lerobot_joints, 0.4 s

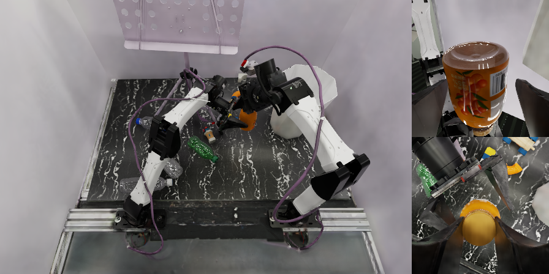R joints 28 91 104 -61 0 2, 339 -117 298, 59 31 -75, 46 -89 -1, 38. L joints -36 142 138 -70 72 -108, 331 -124 238, -47 -83 -30, 88 -48 -3, 92. Camera -182 25 950, 51 2 -86, 0 -100 -2
{"right_j1.pos": 28.5, "right_j2.pos": 91.1, "right_j3.pos": 104.1, "right_j4.pos": -61.1, "right_j5.pos": -0.2, "right_j6.pos": 1.8, "right_grip.pos": 41, "left_j1.pos": -35.5, "left_j2.pos": 141.9, "left_j3.pos": 137.6, "left_j4.pos": -70.0, "left_j5.pos": 71.7, "left_j6.pos": -108.3, "left_grip.pos": 100}

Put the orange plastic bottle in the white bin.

{"right_j1.pos": 24.6, "right_j2.pos": 85.2, "right_j3.pos": 102.8, "right_j4.pos": -68.2, "right_j5.pos": 0.6, "right_j6.pos": -2.0, "right_grip.pos": 0, "left_j1.pos": -24.7, "left_j2.pos": 122.2, "left_j3.pos": 117.1, "left_j4.pos": -79.8, "left_j5.pos": 41.0, "left_j6.pos": -88.0, "left_grip.pos": 100}
